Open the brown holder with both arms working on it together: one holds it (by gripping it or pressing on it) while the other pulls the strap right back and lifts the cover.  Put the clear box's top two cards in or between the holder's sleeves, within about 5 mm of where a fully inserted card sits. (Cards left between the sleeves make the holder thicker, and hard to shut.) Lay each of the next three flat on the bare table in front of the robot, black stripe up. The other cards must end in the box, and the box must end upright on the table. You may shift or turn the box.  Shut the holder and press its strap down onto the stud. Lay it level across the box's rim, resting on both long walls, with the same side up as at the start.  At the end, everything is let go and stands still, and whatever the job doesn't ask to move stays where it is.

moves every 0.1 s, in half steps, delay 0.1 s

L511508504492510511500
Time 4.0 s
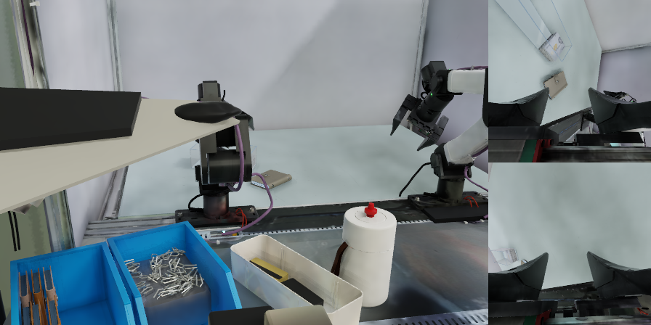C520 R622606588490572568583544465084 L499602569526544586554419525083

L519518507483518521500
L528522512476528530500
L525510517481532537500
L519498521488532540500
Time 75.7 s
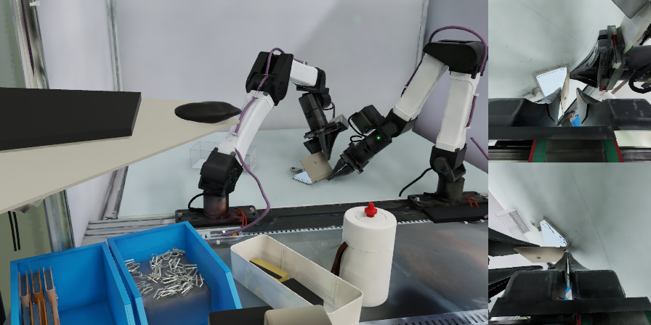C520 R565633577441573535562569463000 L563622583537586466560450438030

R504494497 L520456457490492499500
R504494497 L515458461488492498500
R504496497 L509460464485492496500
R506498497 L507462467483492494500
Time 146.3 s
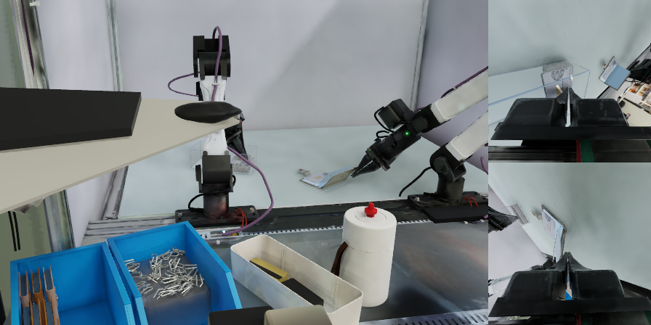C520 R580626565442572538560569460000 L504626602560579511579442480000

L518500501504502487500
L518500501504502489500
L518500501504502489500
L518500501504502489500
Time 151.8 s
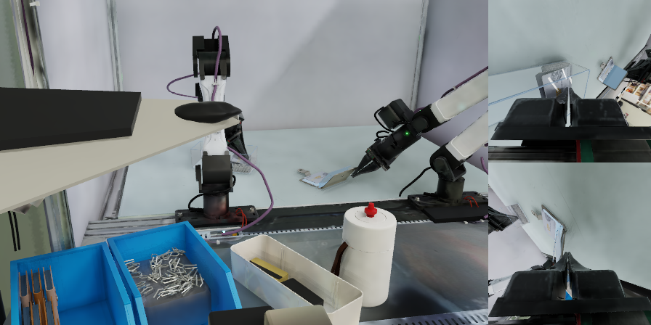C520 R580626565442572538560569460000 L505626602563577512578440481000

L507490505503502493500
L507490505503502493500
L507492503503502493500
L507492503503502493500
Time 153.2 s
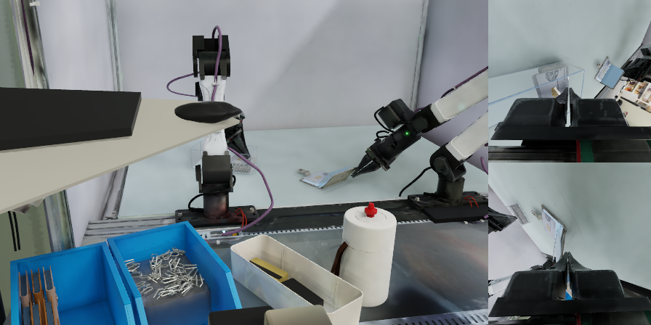C520 R580626565442572538560569460000 L506625602565575513576438479000

L510510499
L506512499
L504514499
L502516498
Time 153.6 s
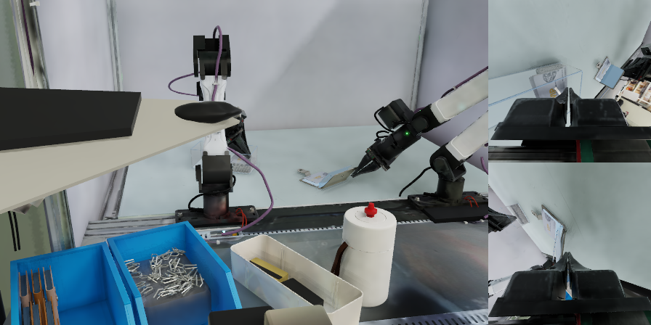C520 R580626565442572538560569460000 L507625602565575512575438478000

L504516497
L503516495
L503516493
L503516493
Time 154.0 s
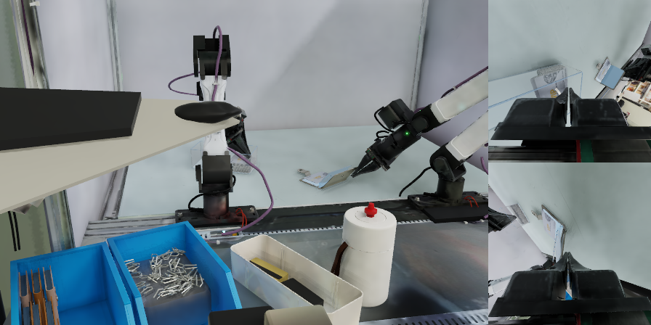C520 R580626565442572538560569460000 L507625603565575513575438477000

L503516493
L503516492
L501514492
L499512492
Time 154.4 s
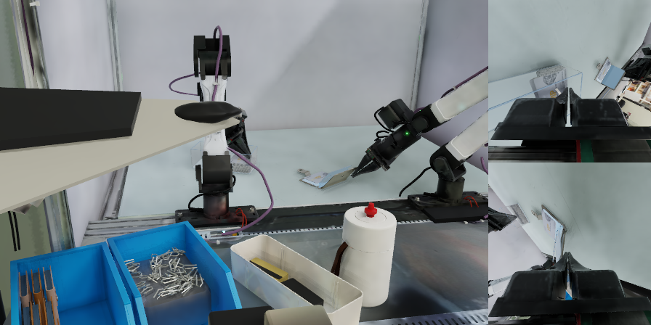C520 R580626565442572538560569460000 L507625602565575513575438477000

L497508496
L498508498
L498506498
L498506498
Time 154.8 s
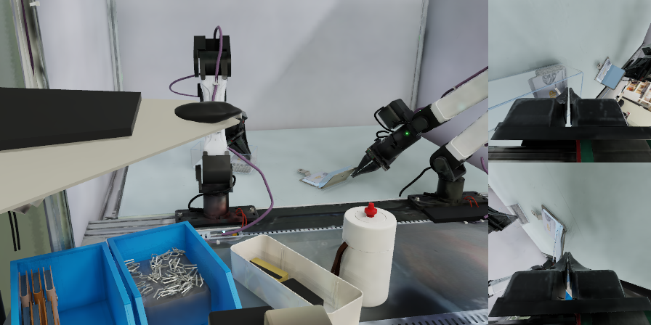C520 R580626565442572538560569460000 L507626602565575513575438478000

L498506498
L498506498
L498506498
L498506498
L498506498
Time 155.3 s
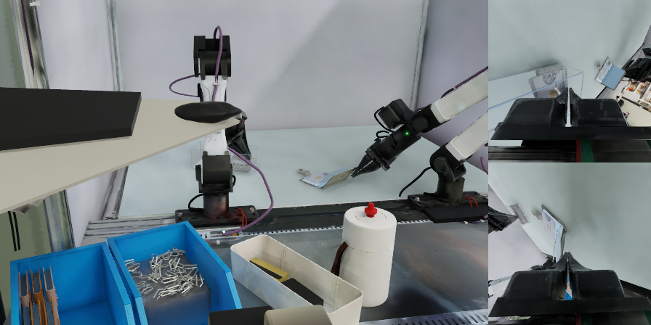C520 R580626565442572538560569460000 L507626602565575513576438478000

L500504498
hold
hold
hold
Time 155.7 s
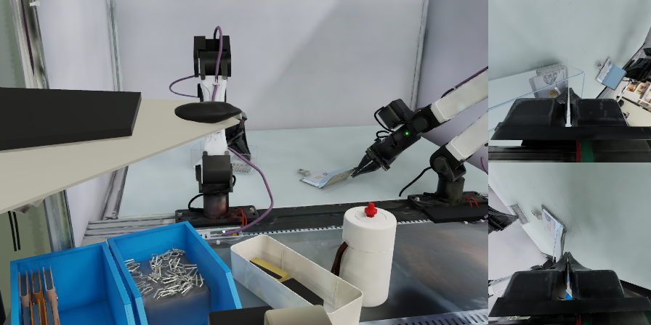C520 R580626565442572538560569460000 L507626602565575512576439478000

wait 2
L500502500
L500504500
L498504500
L496502503
L496500503
L497498505
L497498505
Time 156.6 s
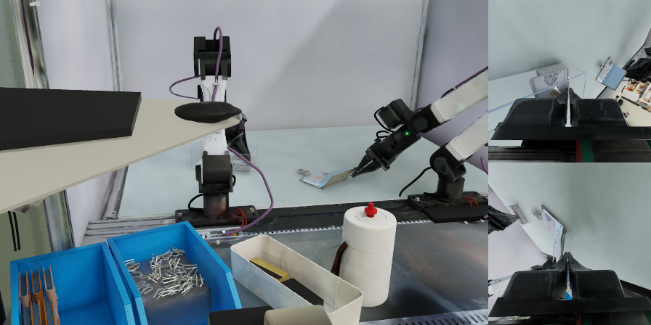C520 R580626565442572538560569460000 L507627602565575512576438479000

L497496505
L497496505
L497496505
L497496505
L499496504
L501496504
L500496502
L498496502
L498496502
L500496502
L500496502
L500496502
L500496502
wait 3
L502496500494492499500
L504496499488486498500
L500496500488484498500
L496496501490486497500
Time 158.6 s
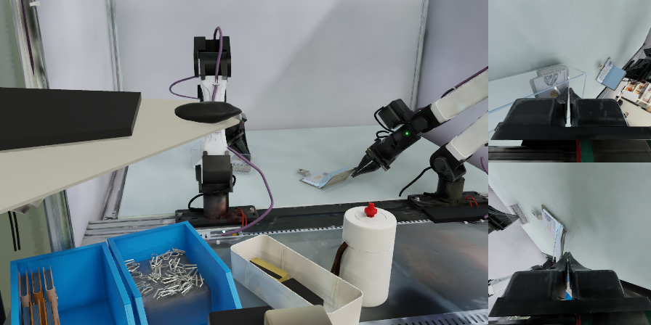C520 R580626565442572538560569460000 L507627602565575512576438480000

L496498499493488497500
L496498501494492499500
L496498499496492499500
L498498498496494499500
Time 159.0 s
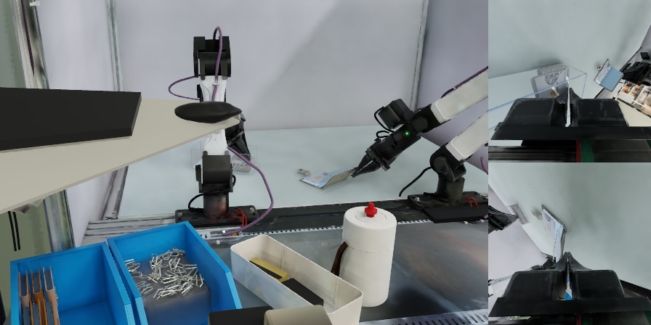C520 R580626565442572538560569460000 L507627602564575512576437484000

L498500498496494499500
L496500499500498500500
L496502499504502499500
L494502499
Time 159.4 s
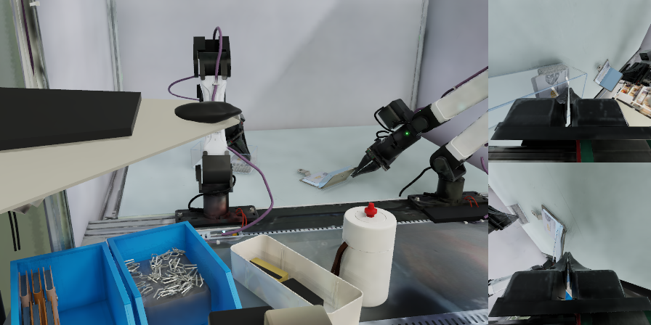C520 R580626565442572538560569460000 L507626602564575513576437485000

L492502499
L492502499504502499500
L490502499
L490502499504500499500
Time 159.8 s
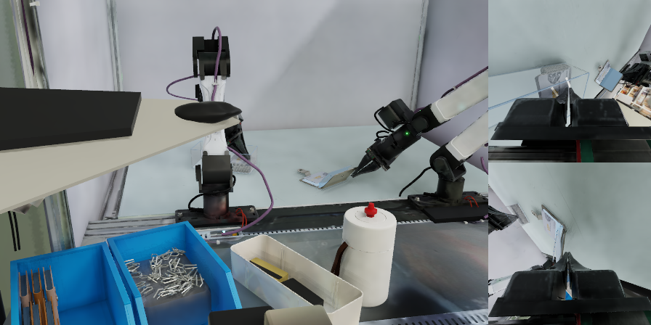C520 R580626565442572538560569460000 L506627602564575513577437485000

L490502499
L494502499
hold
hold
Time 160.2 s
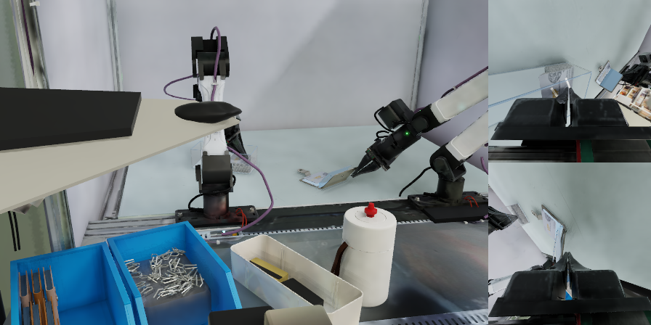C520 R580626565442572538560569460000 L504627603564575514577437487000

hold
hold
L502502498504504501500
L498502498
L494502499
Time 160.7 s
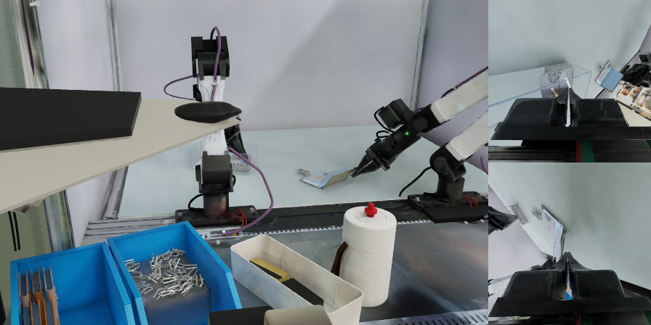C520 R580626565442572538560569460000 L504627603564575514577437485000

L492502499502500500500
L488502500
L486502500500496500500
L486502500
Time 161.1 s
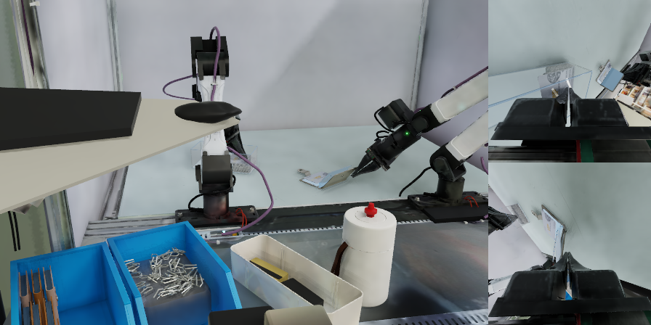C520 R580626565442572538560569460000 L503626603565575515576437484000

L492502499
L496502499
hold
hold
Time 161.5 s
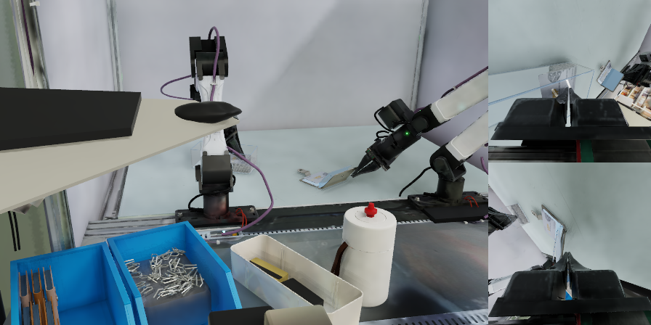C520 R580626565442572538560569460000 L502626603564575516577437485000

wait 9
L502494500500508502500
L503484504502518502500
L501474504502518502514
L501466508502514502507
L481468507500508500513
L463468509498506500505
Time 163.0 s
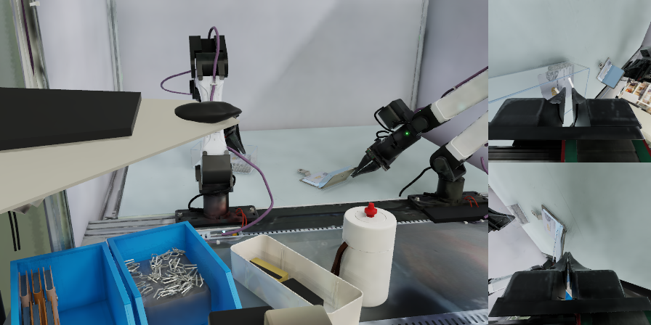C520 R580626565442572538560569460000 L501623604565575514576438479009

L438478519500504500514
L428492521498502500509
L445502510496504499506
L466516501494506499500
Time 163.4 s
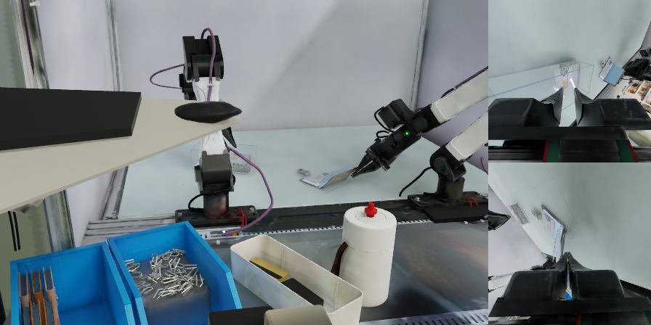C520 R580626565442572538560569460000 L491620608564575516577439479021

L480522501496506499500
L490518501
L499520504
L505518505
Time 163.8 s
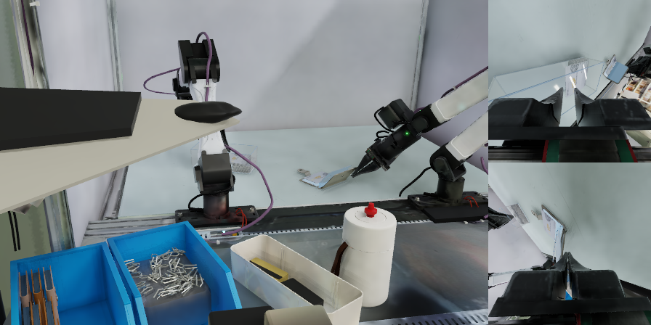C520 R580626565442572538560569460000 L488624607565575512576438479022

L507520505
L514522500
L518522497
L522518497
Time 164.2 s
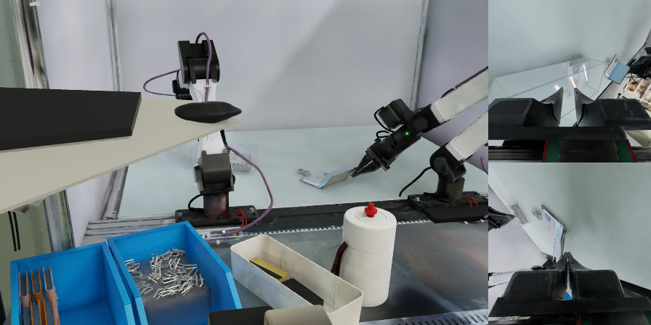C520 R580626565442572538560569460000 L488625607565575513576438479022

L524512500
L528508500
L525504502
L517498504
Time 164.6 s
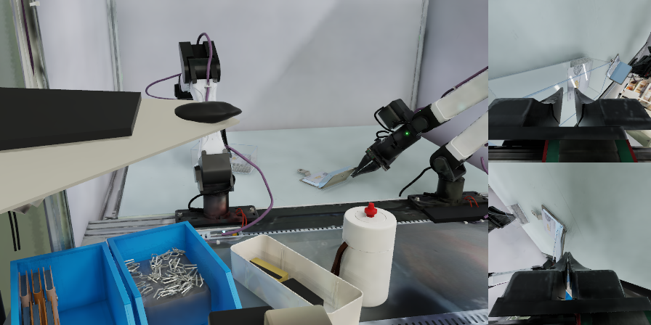C520 R580626565442572538560569460000 L490628606565575511576438479022

L511494508
L509494507
L509492507
L509494507
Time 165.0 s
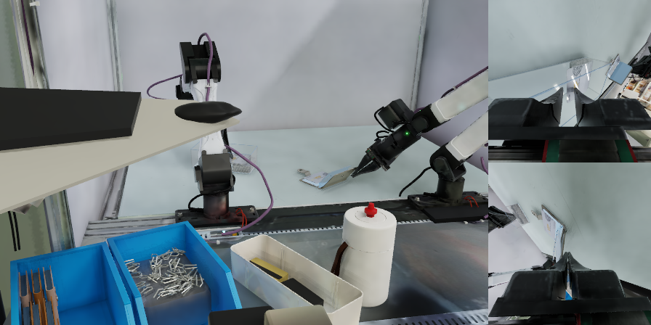C520 R580626565442572538560569460000 L490628606565575511576438479022

L509494507
L509494505
L505494503
L502494502
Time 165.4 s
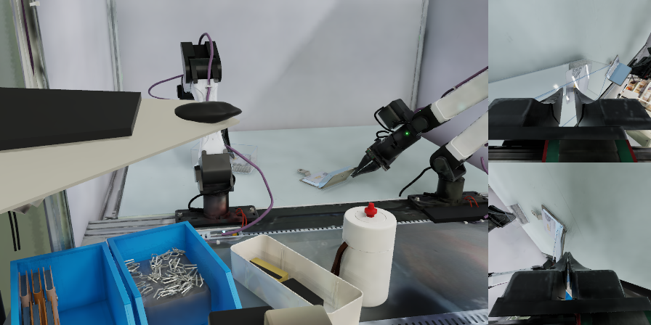C520 R580626565442572538560569460000 L491628606565575511576438479022

L500494502
L500494502
L500494500
L500496500
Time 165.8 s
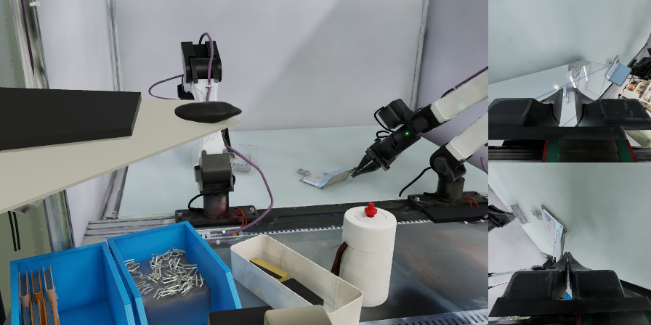C520 R580626565442572538560569460000 L492628607565575512576438479022

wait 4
L504498497
L509496495
L506498497500500500493
L504500497500500500493
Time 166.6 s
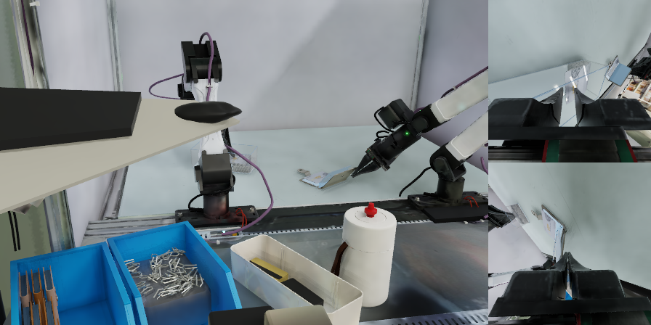C520 R580626565442572538560569460000 L492628607565575512576438479021

L498502500500500500490
L494506501500500500495
L494498501500500500495
L494492501
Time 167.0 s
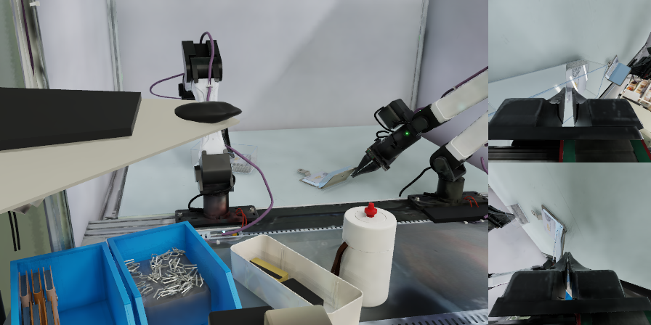C520 R580626565442572538560569460000 L492627606565575512576438478011

L494486501
L494478503
L498468502500500500491
L500460502500500500492
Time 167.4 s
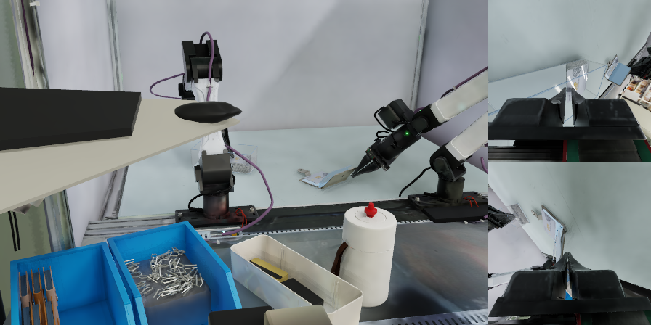C520 R580626565442572538560569460000 L492627606565575512576438478008

L506456501500500500494
L512458500
L518460499
L522458497
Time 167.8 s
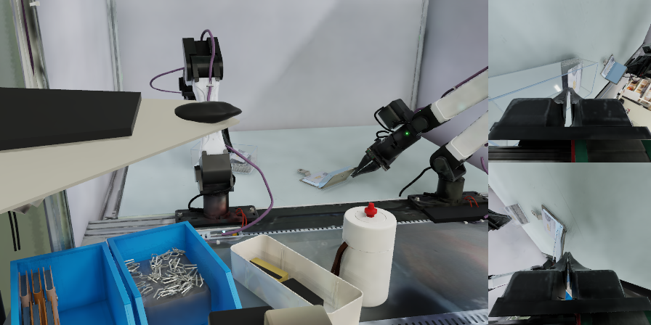C520 R580626565442572538560569460000 L493622606565575512576439478003

L514442500503498510500
L507428503507498519498
L503416504508498527498
L501412504509496533498
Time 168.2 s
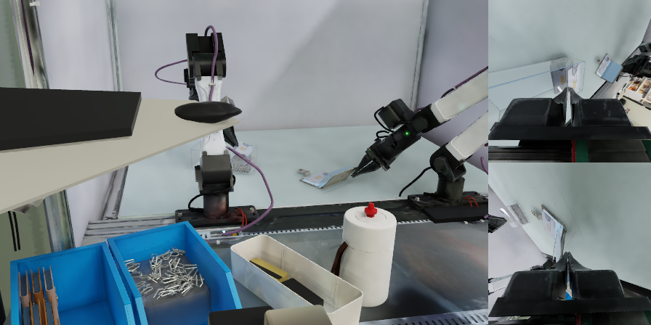C520 R580626565442572538560569460000 L497615605562577513577442476003

L496442501502496526498
L492472497497494519498
L486498498494494511498
L486508498493496509498
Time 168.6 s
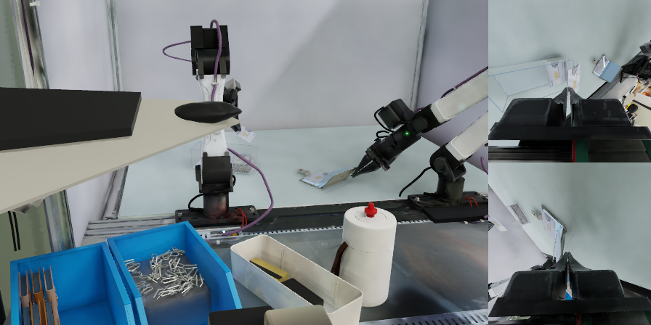C520 R580626565442572538560569460000 L498604605555582517583451473003

L488506502495496507498
L488506502495496507498
L490504503
L493504505
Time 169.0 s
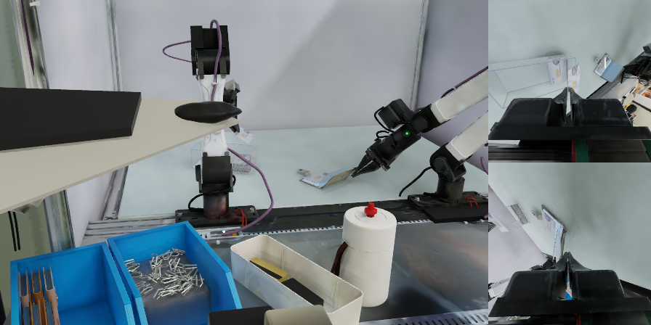C520 R580626565442572538560569460000 L497605605552584516584452475003

L497506505
L498508502
L500508502
L500508502
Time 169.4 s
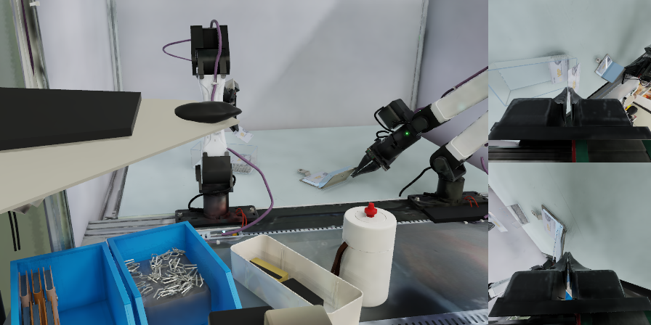C520 R580626565442572538560569460000 L496604605551585516585454476003

L500504502
hold
hold
hold
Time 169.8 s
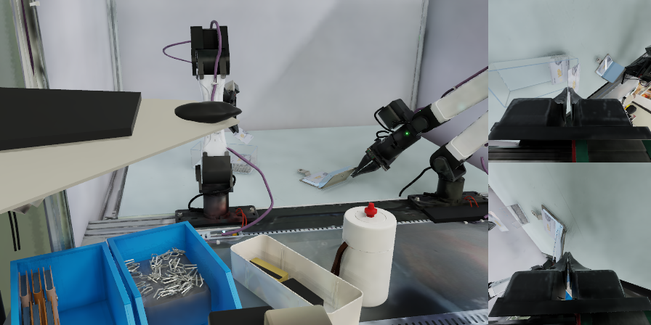C520 R580626565442572538560569460000 L496605605551585516585453476003

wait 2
L529500490499508496498
L558502479497514492498
L571502473497516490498
L588506465492524487498
L591510460489526483498
L581508462489526481498
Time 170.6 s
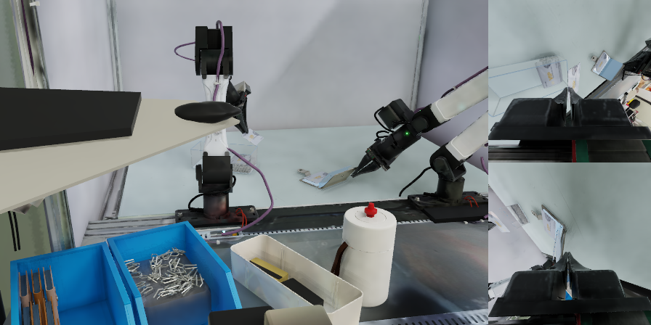C520 R580626565442572538560569460000 L505605603553584510582452469003

L585518459487528480498
L587526457485532478498
L581526460487530480498
L583530459489532477498
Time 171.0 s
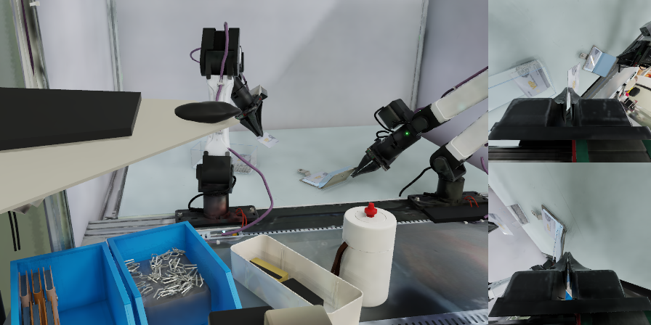C520 R580626565442572538560569460000 L517608599558581499575446462003

L583530459489534477498
L575528463491530479498
L579532462489532477498
L584530463491534477498
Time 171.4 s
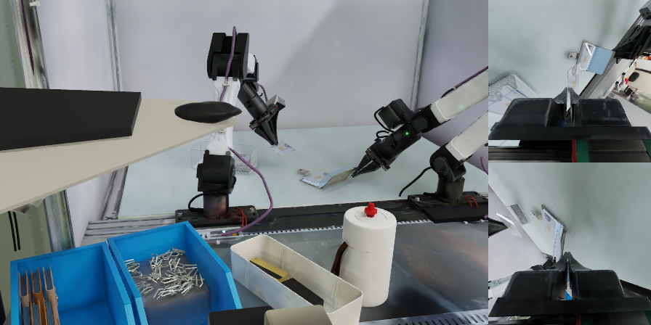C520 R580626565442572538560569460000 L528613594562577485565439455003

L577524471493530477498
L580526470494532475498
L577524471492530475498
L571522473493528477498
